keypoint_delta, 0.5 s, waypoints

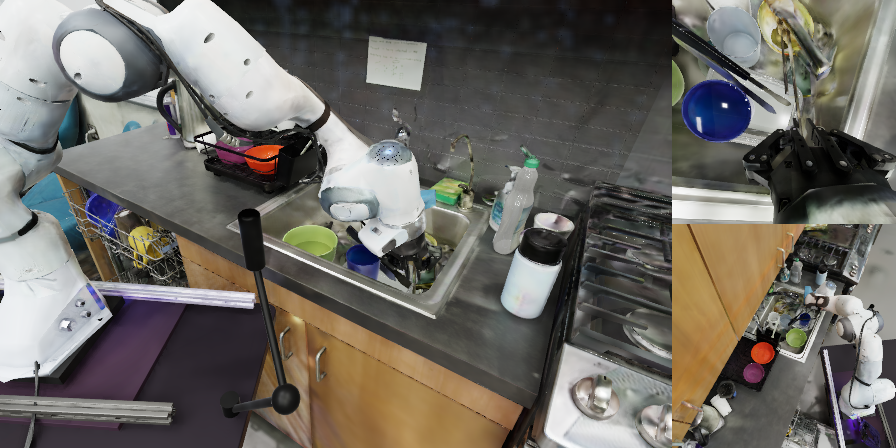R 179 538 630, 27 93 24, 94 -21 -26, 21. Camera 644, 1 54 84, 100 -1 0

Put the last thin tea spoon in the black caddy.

R505512505469479551461499548
